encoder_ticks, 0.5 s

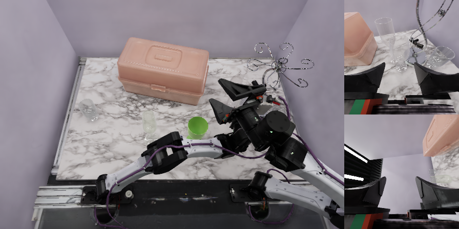R joints 53 42 53 -7 31 95, 220 -102 420, 92 38 4, -1 12 -99, 91. L joints -74 144 110 25 -58 -5, 311 -261 138, 96 -27 -7, -27 -96 -3, 91. Camera -164 56 955, 50 -2 -87, -2 -100 2
2653,2527,2648,1965,2403,3124,91,1205,3681,3300,2338,1383,1987,91

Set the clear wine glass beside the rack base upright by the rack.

2653,2527,2649,1965,2403,3124,91,1238,3748,3427,2290,1417,1995,91
